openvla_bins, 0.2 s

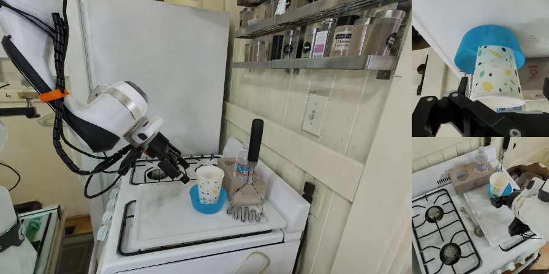R -55 117 635, 68 68 28, -7 -32 95, 86. Camera 493, 6 -94 -32

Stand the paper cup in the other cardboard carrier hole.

129 130 128 128 128 128 255
